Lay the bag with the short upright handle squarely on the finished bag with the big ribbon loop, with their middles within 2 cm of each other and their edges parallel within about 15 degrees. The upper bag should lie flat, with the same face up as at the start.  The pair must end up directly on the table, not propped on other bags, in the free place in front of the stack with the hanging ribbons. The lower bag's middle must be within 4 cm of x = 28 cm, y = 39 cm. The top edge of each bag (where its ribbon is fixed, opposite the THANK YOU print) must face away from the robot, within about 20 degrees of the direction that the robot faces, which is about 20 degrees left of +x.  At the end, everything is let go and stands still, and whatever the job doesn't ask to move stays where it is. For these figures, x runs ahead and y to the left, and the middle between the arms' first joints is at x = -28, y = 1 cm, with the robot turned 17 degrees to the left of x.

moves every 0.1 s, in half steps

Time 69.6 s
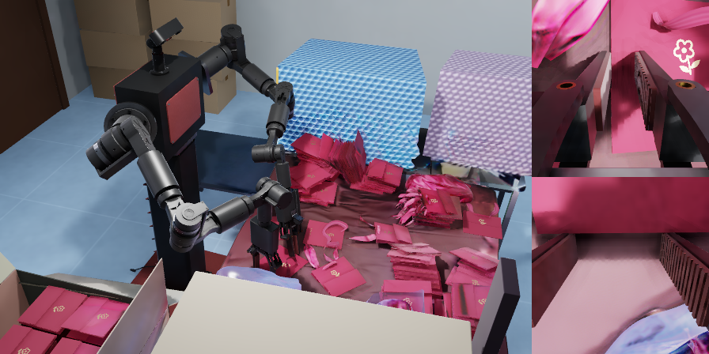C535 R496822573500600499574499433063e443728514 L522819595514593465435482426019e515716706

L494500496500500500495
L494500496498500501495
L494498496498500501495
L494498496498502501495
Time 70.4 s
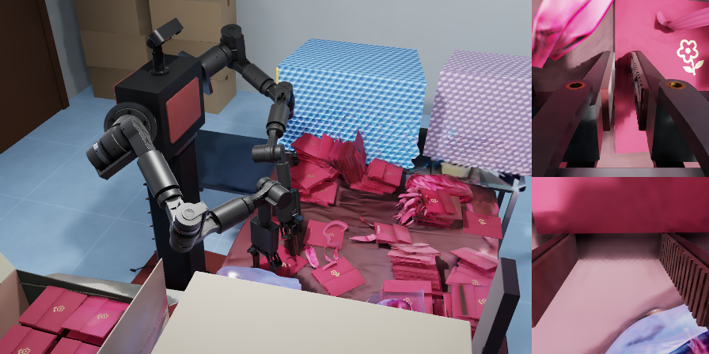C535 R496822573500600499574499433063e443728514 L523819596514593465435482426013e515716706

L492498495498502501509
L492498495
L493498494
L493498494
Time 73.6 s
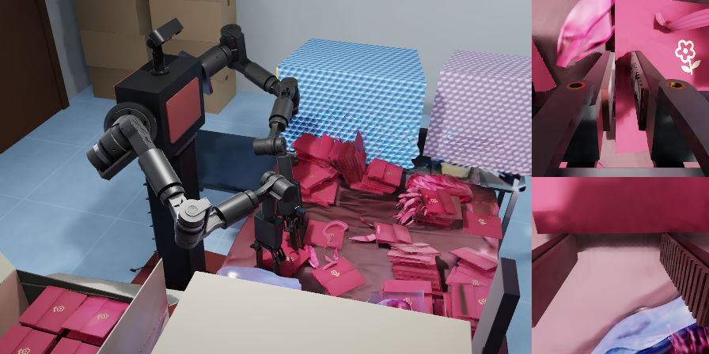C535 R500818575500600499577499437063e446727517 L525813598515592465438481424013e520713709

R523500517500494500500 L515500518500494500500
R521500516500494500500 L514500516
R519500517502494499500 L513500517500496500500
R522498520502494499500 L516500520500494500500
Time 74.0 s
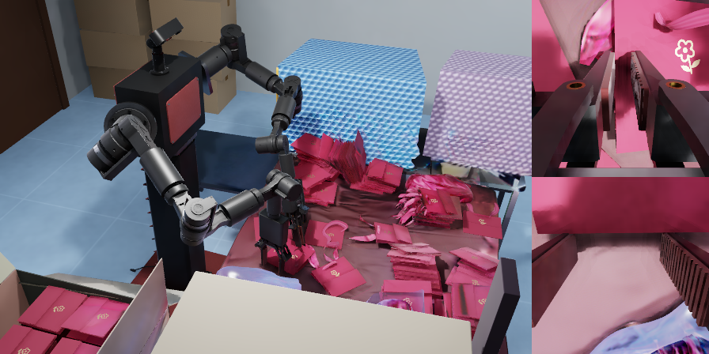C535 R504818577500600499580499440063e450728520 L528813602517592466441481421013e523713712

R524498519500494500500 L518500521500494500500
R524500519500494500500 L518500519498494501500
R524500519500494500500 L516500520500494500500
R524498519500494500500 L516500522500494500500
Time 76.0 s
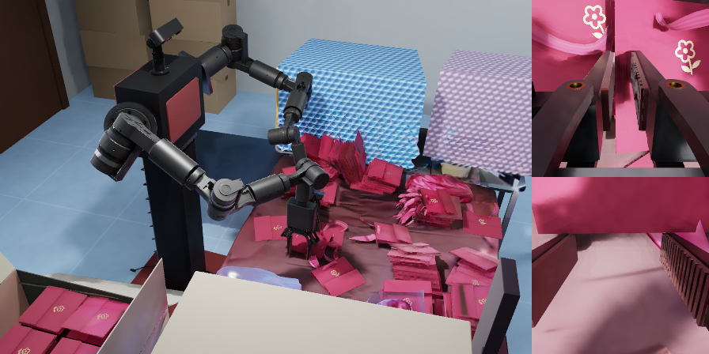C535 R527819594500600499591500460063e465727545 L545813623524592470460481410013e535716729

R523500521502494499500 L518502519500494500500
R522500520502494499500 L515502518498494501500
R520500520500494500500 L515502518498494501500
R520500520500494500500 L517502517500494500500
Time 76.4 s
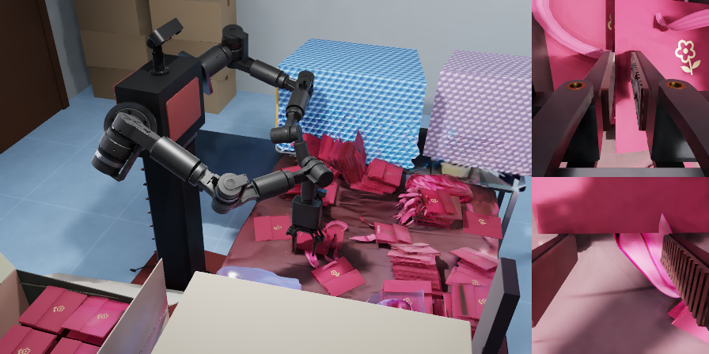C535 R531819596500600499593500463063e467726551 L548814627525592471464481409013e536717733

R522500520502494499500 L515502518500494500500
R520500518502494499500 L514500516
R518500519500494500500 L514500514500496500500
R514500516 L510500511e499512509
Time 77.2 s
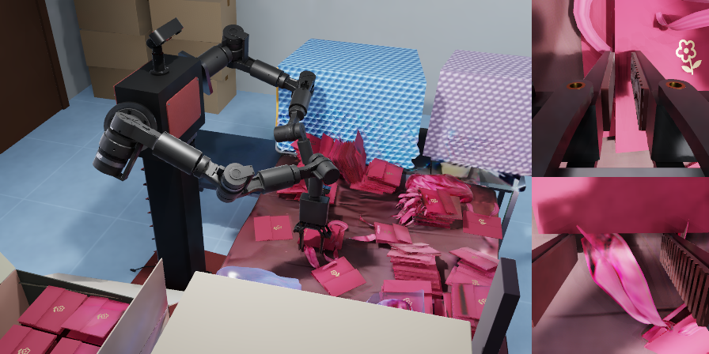C535 R538819601500600499595499470063e471723560 L553814633526593473471481406013e538718737

R510500511 L507500508
R509500512501498502500 L507500506500498500500
R506500511 L507500506
R506500511500498500500 L506500504500498500500
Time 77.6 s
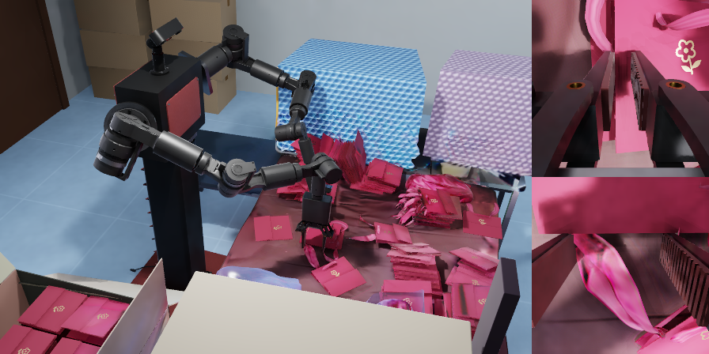C535 R540819603500600499596500471063e472721565 L555814635527593473472481406013e538718738

R507500508 L506500504
R505498507 L503500503500498500500
R503498508502498499500 L503500503
R505500507 L503500503
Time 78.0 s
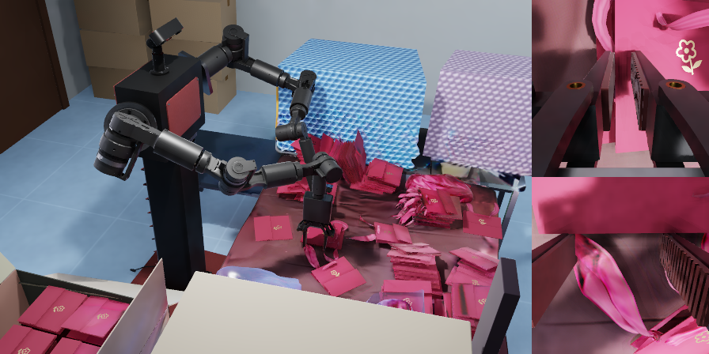C535 R541819604500600499596500472063e472721566 L555815636527593474473481406013e539718739

R505500507 L503500503498498501500
R503500508500498500500 L503500501
R503500508 L503500501
R505498507 L505500502
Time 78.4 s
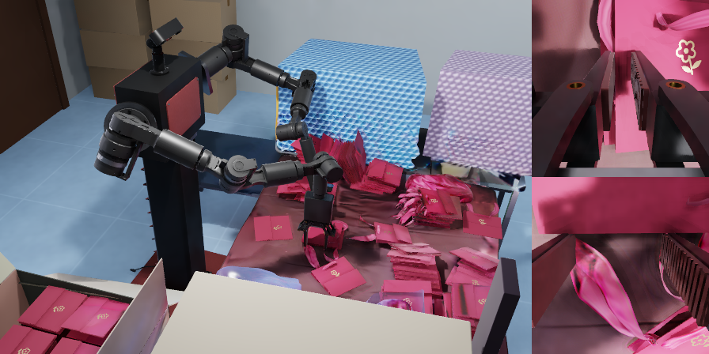C535 R542819604500600499596499473063e472720568 L556815636527592474474481405013e539719740

R503498508 L503500503
R503500508501498502500 L503500501500498500500
R503500508 L503500501
R503498508e500504506 L503500501
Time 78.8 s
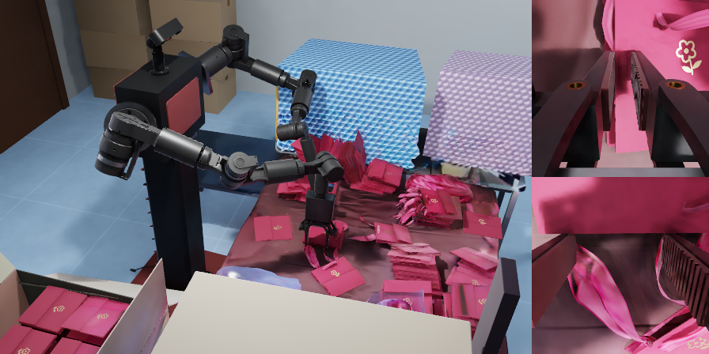C535 R543819605500600498596500474063e473719571 L557815637528593474475481405013e539719740

R503498508502498499500e499504503 L503498501
R503500508 L503498501
R502500506 L503500501500498500500
R500500504
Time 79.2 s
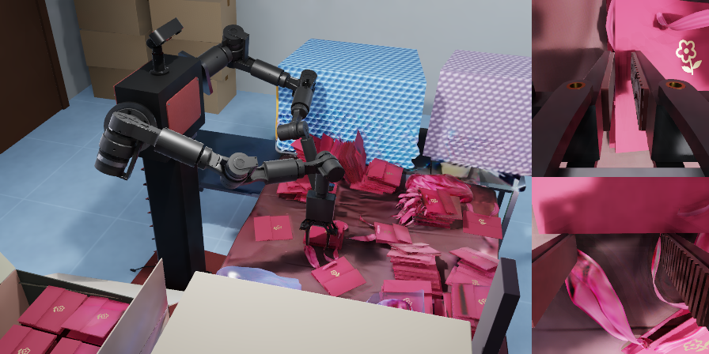C535 R543819605500600499597500474063e473719571 L557815638528593474475481405013e539719741

R500500504
R500500504
R500500504
R500500504
hold
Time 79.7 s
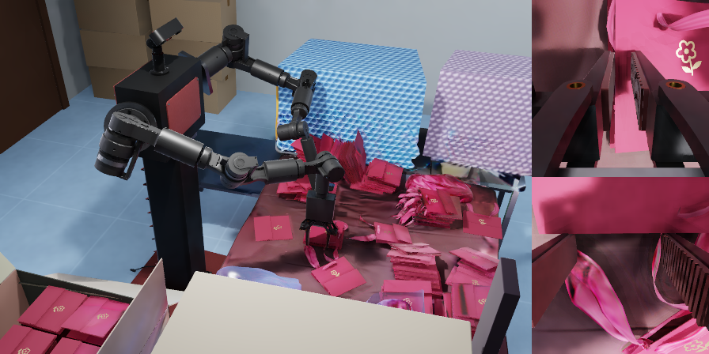C535 R543819605500600499596500474063e473719572 L557815638528593474476481405013e539719741

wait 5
R499504503 L499504498
R499508503 L499508498
R499506503 L499506498
R499504503 L499504498
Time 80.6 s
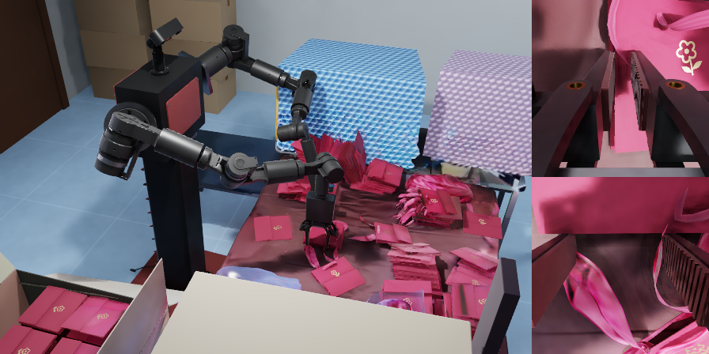C535 R543821606500600499597500474063e473719572 L557816638528593475476481405013e539719740

R500506504 L499506498
R499506503 L499506498
R499504503 L500504500
L500502500500500500540
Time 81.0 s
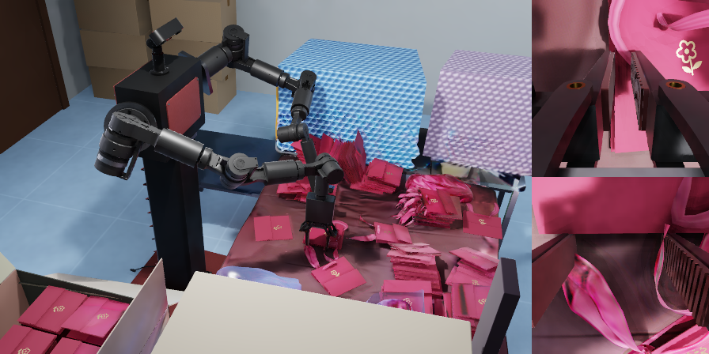C535 R543821606500600499597500474063e473720572 L557817638528593474476481405019e539720740

L500502500500500500540
R498500501 L501498504500500500540
R498498494 L503496508499500498526
R499500496 L505498507499500498514
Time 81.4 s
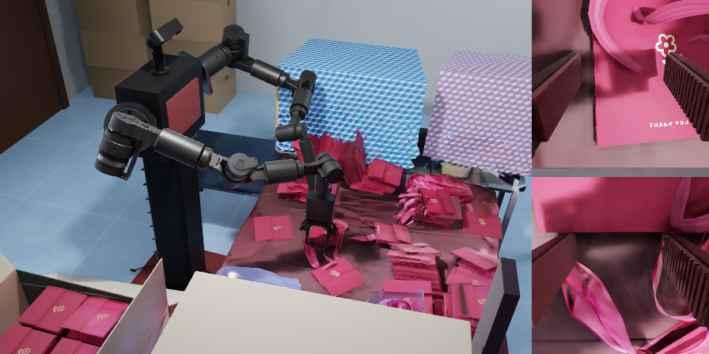C535 R544821607501600500597499475063e473720572 L555816636527592473474479406066e539719741

R499490496 L505492507502500499506
R499478496 L505482509
R499484496 L504486505
R499496498 L503496503
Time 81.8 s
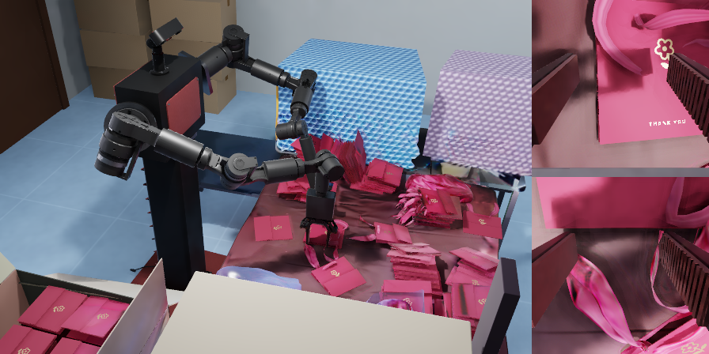C535 R544818607501600500597499475063e473719571 L556814637527592473475480405069e539718741

hold
L503500503
L504500505
L503500503
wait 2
R500496500500500500523 L501494502500498500517
R500490500499500498523 L503488501502496499517
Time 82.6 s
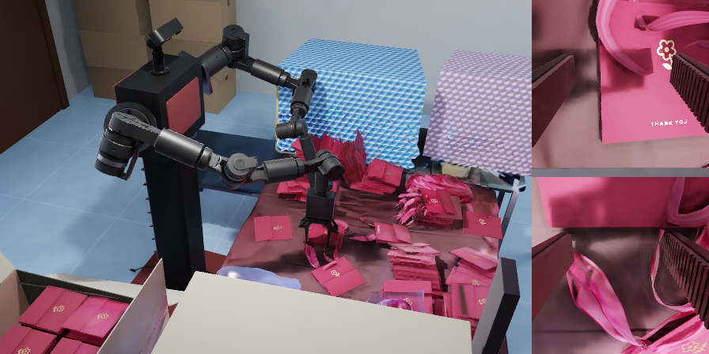C535 R544817607501600500597499475074e473719570 L556813638528592474475480405077e540718741

R500490500501502497518 L504480500502494499513
R499492503503504497506 L505474502504492499500
R498494501 L503482501
R498494501502504495500 L503482501502496499500
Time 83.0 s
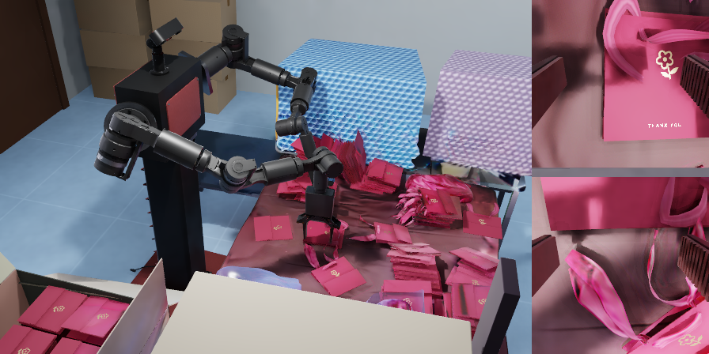C535 R544815608504600502596497472085e472720566 L558809639530593477479483404085e540716739

R499492503504508492500 L506478504502494499500
R498496501502504495500 L505484502
R498498501502504495500 L507484502502498499500
R498494505505510492500 L508478505503494501500
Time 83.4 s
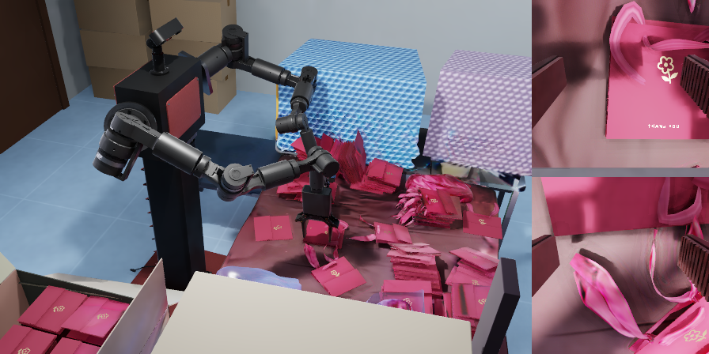C535 R544814608508600503594494467085e471723561 L559806640531593479482484403085e540714738

R499496503504506494500 L505482502
R499498503504506492500 L508482504502498499500
R498494505505512490500 L511478507504496499500e499500496
R496498501504504492500 L508484504e497504497
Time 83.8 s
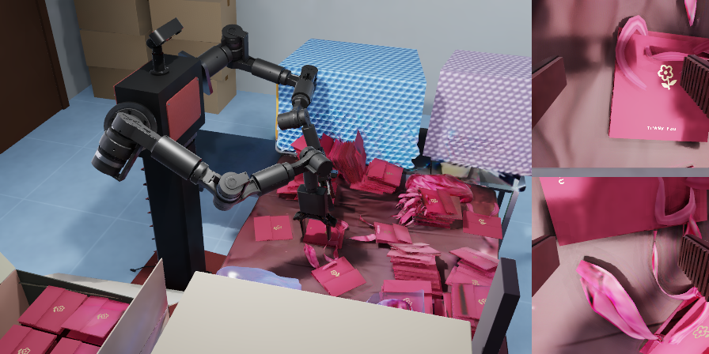C535 R543813609515599506591489460085e468726554 L561801640531593482486486402085e540712737

R497498503504506492500 L505486502500496500500
R496496508507514489500 L509480507502494499500
R497498503504506492500 L506486504
R497500503505506490500 L508484504
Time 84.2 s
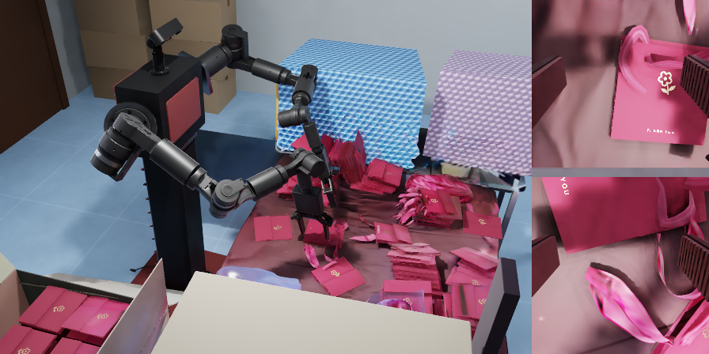C535 R542812611520598509588486454085e466729549 L562798642532593484488487402085e540711737

R498498507508514486500 L512480509502496499500
R497500503505508492500 L508486505
R497500503505508492500 L508486504502496499500
R496498508508514486500 L511480507502496499500
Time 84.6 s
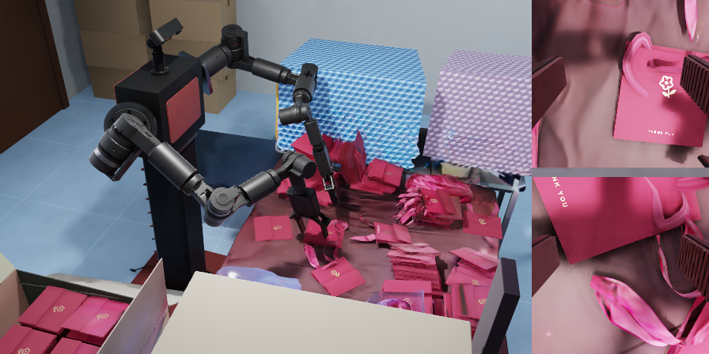C535 R542812612530595511581481444085e461732543 L564795643533593486490488401085e540709736

R496500506505508490500 L508484504
R496502506507508489500 L508484505502496499500
R496502508512514485500 L512480509502494499500
R497502503505508492500 L508486505
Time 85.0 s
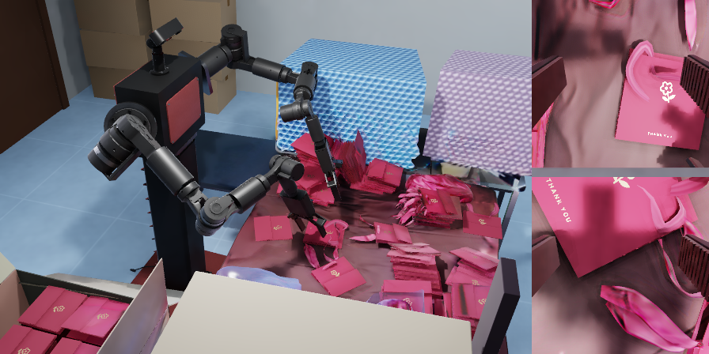C535 R541812614539591514574478436085e456736538 L565791644534593488493489401085e540707735

R497504503505508492500 L508486505502498499500
R499502509512514485500 L514480508503496501500
R496502506507506491500 L510484503
R495504504509506490500 L508484505502496499500e498504494
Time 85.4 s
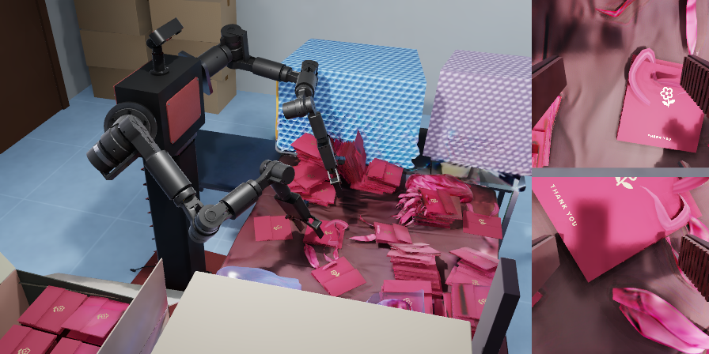C535 R540813615546588516568477431085e453740535 L567789645534594489495490401085e540706735

R498502507514514486500 L512480510504494499500e498502494
R496504501507508491500 L506488504
R497504503508506493500 L508488504500496500500
R498504507515510488500 L512480509502496499500
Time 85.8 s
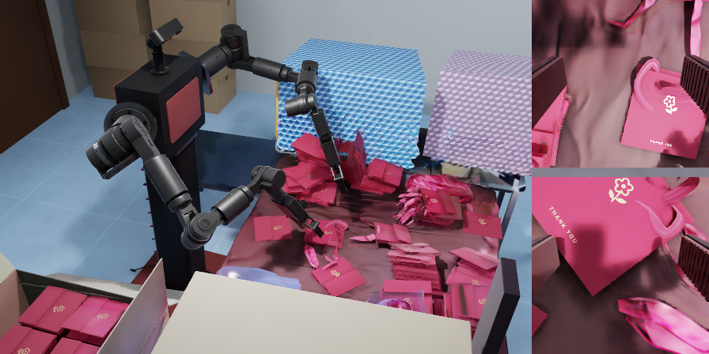C535 R542812617556581520559478423085e446744532 L570785647535593493499492400085e540705734

R499502503509506490500 L508486505
R496506501510506492500 L510486505502496499500
R500504504516510490500 L512482509502494499500
R499504503510506492500 L508486505
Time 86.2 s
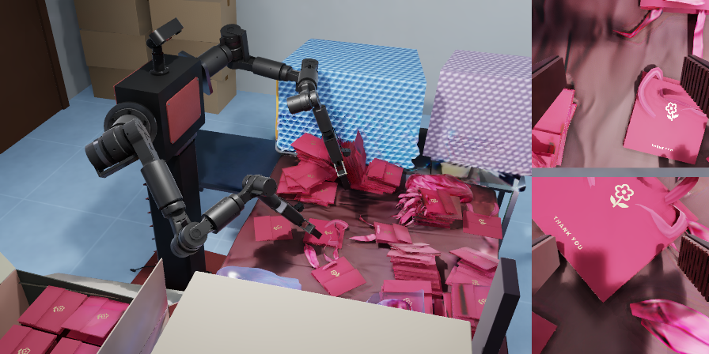C535 R541814617562575523554482418085e439749529 L572781649536593495502494400085e540703733

R496508501509504495500 L508488504502498499500
R499504503512506493500 L511484507502496499500
R499504503512506491500 L509484507502496499500
R498506501510504492500 L508486505502496499500
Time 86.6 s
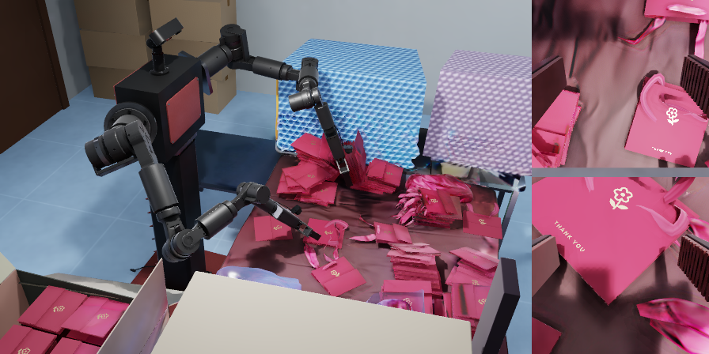C535 R541814618567569527549486414085e434752527 L575779650536593497505495400085e540702733

R498504501509502495500 L508488505502496499500
R499504503509502497500 L508490504502496499500
R501502502509504495500 L508490504502496499500
L503494503
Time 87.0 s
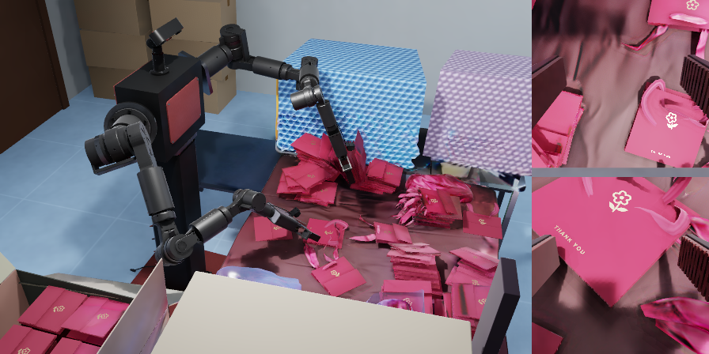C535 R541814618570566529547489412085e429754526 L576776651536593499508496400085e539700732

R499504498504500499500e498494490 L503494503500498500500
R500502500506500498500e496494489 L505492502503496501500
R502502499505500496500 L505492502
R500504500506502498500 L504492500500496500500e496504495
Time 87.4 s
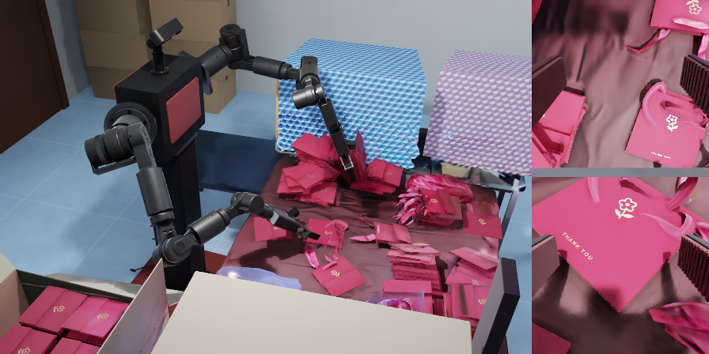C535 R541814619571562532547492412085e427754525 L577775652536593501510497401085e539699730

L503494503
R500502500503500497500 L503496503
R500500500505500496500 L503498503502498499500
R499502498 L503496501
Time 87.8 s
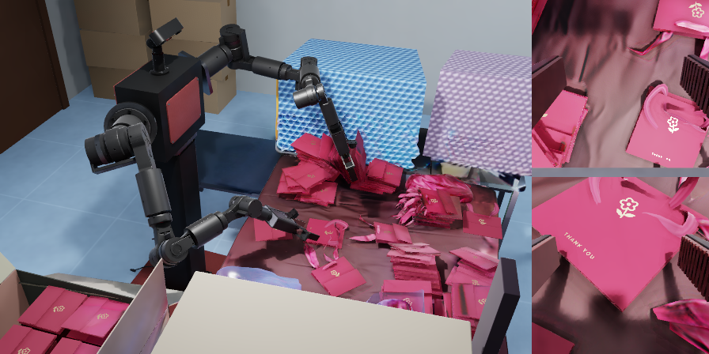C535 R541814620572560534546494412085e425755524 L578774653536593502512498401085e539700730

R500502500502502499500 L503496501
L503496501
R500502500504500499500e500494494 L503496501502498499500
Re499492492 L503496501
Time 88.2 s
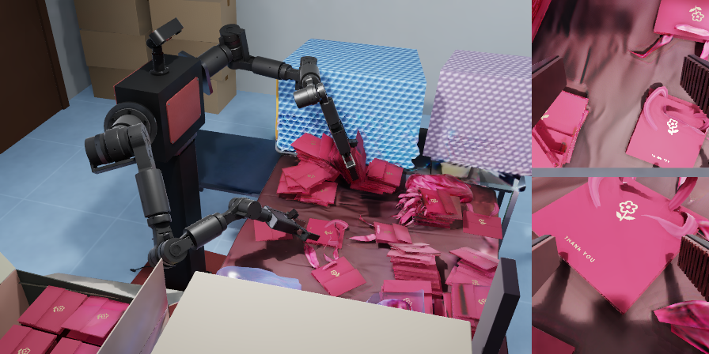C535 R541814620573559535546496411085e425755524 L578773653536593503512498401085e538699729

R502502499501500497500 L503496501
L501496504
R500502500506500498500 L503496501500498500500
R501502502509500495500
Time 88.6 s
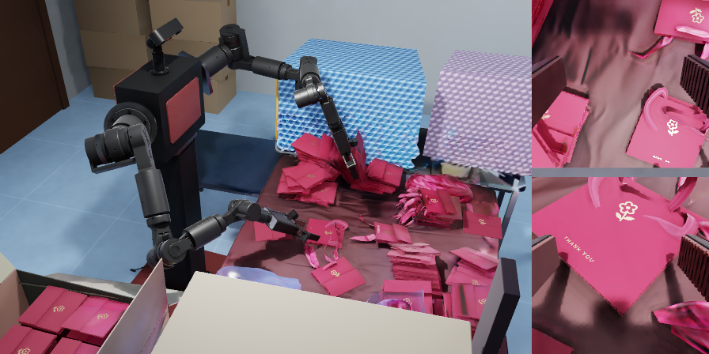C535 R541814620574557536546497411085e424755524 L579773653537593503513498401085e538699729

R500504500509500495500
R500504500507500495500
R500504500505500496500
hold
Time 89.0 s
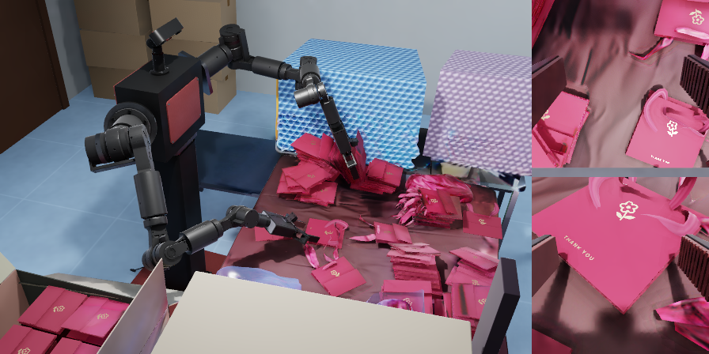C535 R541815620575554538546499411085e421756523 L579772653537593503513498401085e538699729

R500502500503500497500
hold
Re502494495
Re504494494
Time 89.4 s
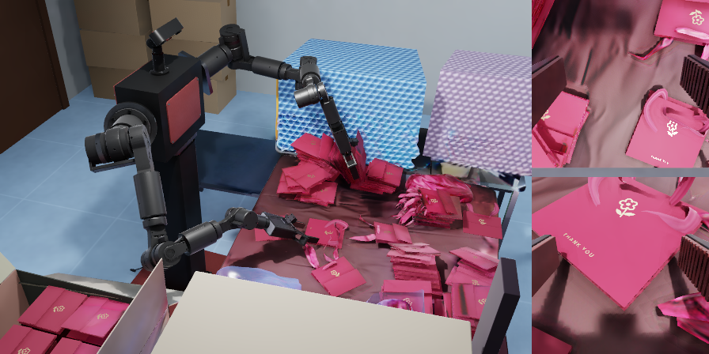C535 R541816620576553538545500411085e420756523 L579772653537593503513498401085e538699729

hold
hold
Re522476485
Re542454476
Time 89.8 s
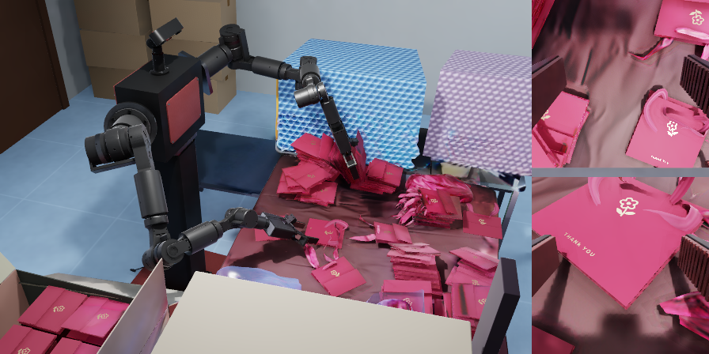C535 R541816620576553539545501411085e422755522 L579772653537593503513498401085e538699729

Re549448476
Re552444479
Re557438481
R502498495e553438483
